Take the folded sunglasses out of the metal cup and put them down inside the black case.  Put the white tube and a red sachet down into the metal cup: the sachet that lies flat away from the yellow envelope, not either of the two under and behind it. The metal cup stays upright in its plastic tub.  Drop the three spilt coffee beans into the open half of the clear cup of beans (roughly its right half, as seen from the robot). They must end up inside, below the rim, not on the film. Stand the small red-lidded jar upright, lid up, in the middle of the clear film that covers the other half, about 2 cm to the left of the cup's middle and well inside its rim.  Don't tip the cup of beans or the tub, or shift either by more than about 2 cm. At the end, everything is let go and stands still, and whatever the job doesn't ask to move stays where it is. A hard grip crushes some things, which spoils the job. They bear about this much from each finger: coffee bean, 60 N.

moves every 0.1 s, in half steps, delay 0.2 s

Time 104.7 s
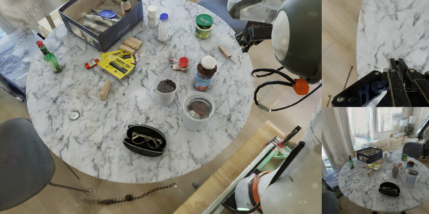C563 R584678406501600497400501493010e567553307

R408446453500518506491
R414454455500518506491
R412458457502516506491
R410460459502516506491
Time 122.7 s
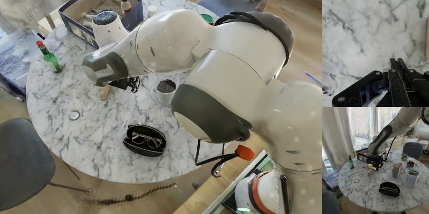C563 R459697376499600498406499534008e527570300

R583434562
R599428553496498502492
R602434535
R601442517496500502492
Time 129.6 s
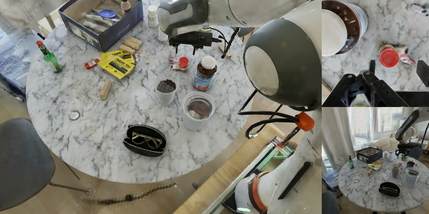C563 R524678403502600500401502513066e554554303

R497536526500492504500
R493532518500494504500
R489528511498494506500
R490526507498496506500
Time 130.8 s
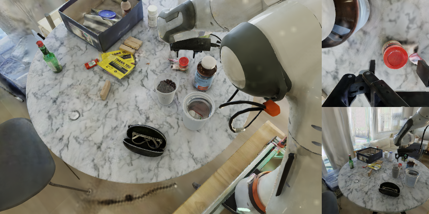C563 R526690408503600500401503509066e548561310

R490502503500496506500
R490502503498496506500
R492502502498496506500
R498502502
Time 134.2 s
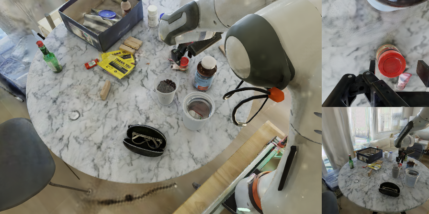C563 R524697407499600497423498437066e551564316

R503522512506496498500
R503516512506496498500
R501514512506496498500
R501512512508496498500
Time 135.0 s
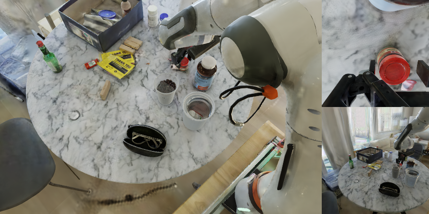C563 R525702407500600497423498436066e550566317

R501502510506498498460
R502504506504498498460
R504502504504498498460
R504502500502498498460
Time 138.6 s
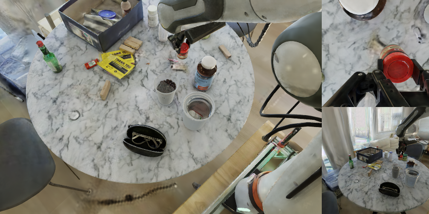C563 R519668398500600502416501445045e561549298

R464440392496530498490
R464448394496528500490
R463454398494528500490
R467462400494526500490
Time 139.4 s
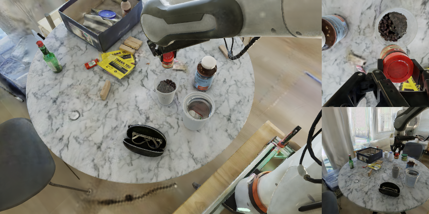C563 R504654376499600502406500466045e568543284

R487526433496512498490
R500542454496510498490
R506550468498508498490
R507556478498506500490
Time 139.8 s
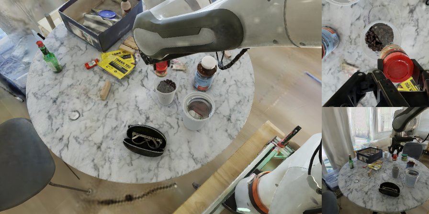C563 R499656367500600501405500470045e569543282

R505556484498506500490
R503550486498506500490
R503548488498506498490
R501538488496506500490
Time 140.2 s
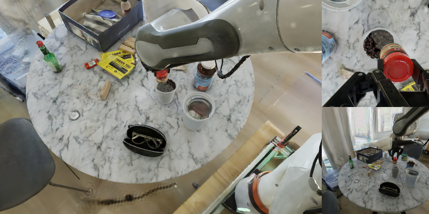C563 R499662366500600501404500471045e568543282

R501532488496506500490
R501526486496506500490
R501524486496506500490
R501524486496506502490
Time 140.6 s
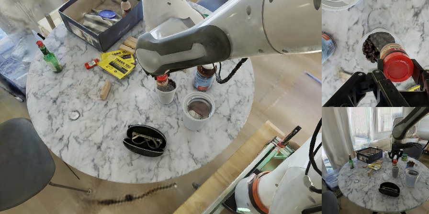C563 R500667366500600501404501471045e566544284

R501524486496506502490
R501524484496506502490
R501520484496506502490
R501514484496506502490
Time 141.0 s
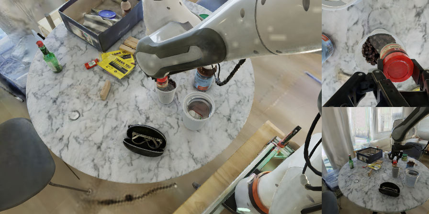C563 R500670366501600501404501470045e564544285

R501510484496506502490
R501506484496506502490
R501506484496506502490
R501506484496506502490
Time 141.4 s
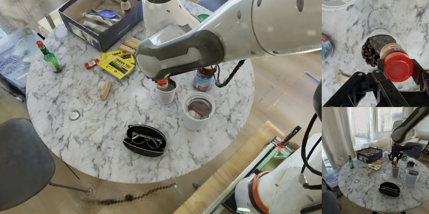C563 R500671366501600501404501470045e564545286

R501506486496506502490
R503506486496506502490
R503506486
R503506488
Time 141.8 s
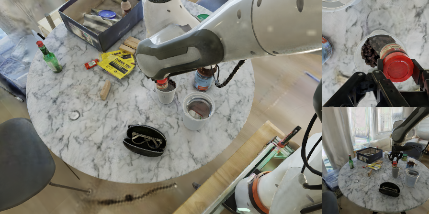C563 R500672366500600501404500472045e564545286

R503504488
R503504490
R503504490
R503504490500500498517
R503504490500500498517
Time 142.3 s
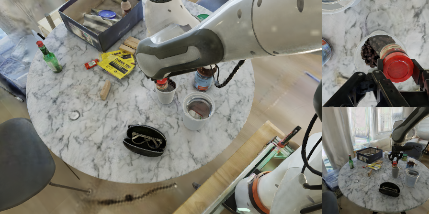C563 R499672365500600500404500473045e564545286

R503504490500500498517
R502502494500500500511
R500496502
R500492508
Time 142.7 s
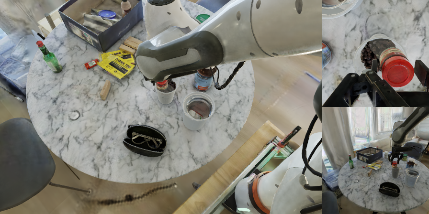C563 R500673364500600499404500473061e564545286

R500492506
R500492504
R500492502
R500494502
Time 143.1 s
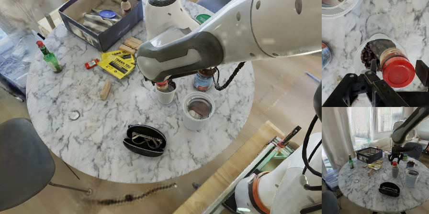C563 R500673364500600500404500473062e564545286

R500496502
hold
R502484500
R502470500
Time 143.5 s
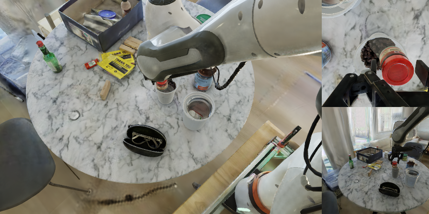C563 R500672364499600500404499473062e564544285

R504456498
R506448494
R517440485
R523436477
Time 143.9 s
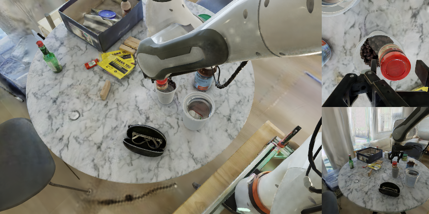C563 R499669364498600501404498473062e566544284

R534434466
R542434456
R549436448
R551438443
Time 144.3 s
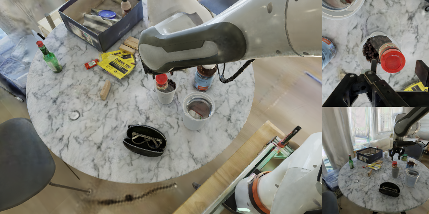C563 R501660362498600500404498473062e572542279

R540456454
R530476468
R519492479
R515504487500502494500
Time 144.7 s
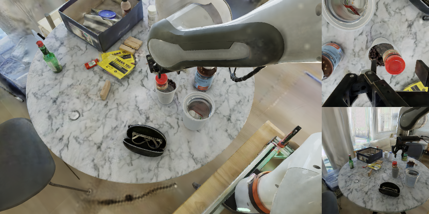C563 R506651357497600500404498473062e580541273

R511506491498502492500
R508504492500500494500
R506502494
R502500496
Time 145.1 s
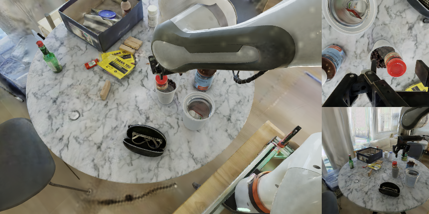C563 R507651355498600500404498473062e582541271

hold
hold
hold
hold
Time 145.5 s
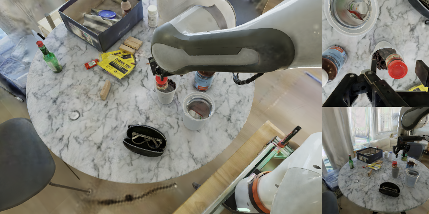C563 R507651354500600500404500473062e582541271

hold
hold
hold
hold
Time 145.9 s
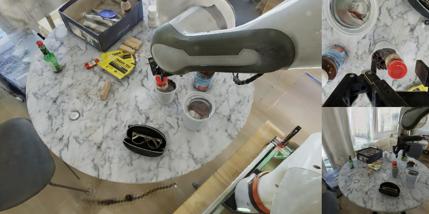C563 R507651354500600500404500473062e582541271

hold
hold
hold
hold
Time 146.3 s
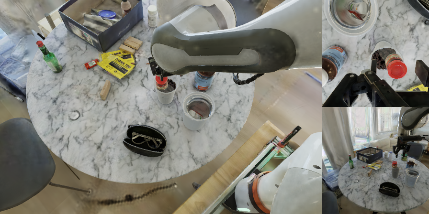C563 R507651354500600500404500473062e582541271

hold
hold
hold
hold
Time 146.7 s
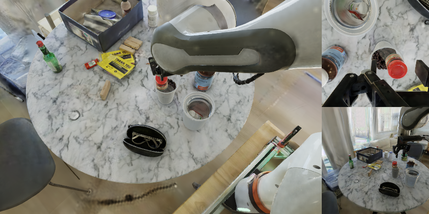C563 R507651354500600500404500473062e582541271

hold
hold
hold
hold
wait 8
done
